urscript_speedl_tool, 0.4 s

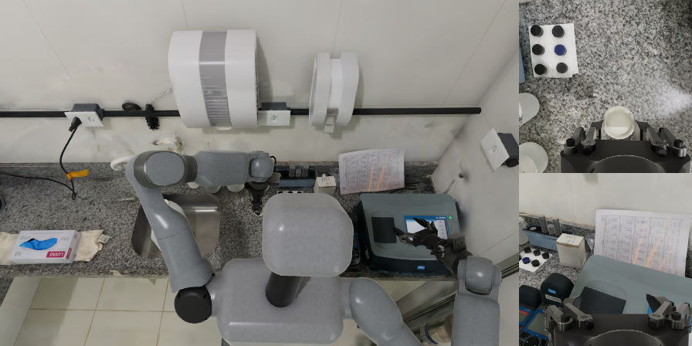R 498 1045 486, -28 58 77, 93 -2 35, 89. L -27 1095 575, 1 100 -1, -11 -1 -99, 43. Camera 1265, -2 83 56, 100 2 0

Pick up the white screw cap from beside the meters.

speedl(in_tool([0.000, 0.000, 0.000, 0.00, 0.00, 0.00]), a=5) # right
rq_move(0) # right
speedl(in_tool([-0.097, -0.001, -0.013, 0.00, 0.01, -0.71]), a=5) # left
rq_move(255) # left
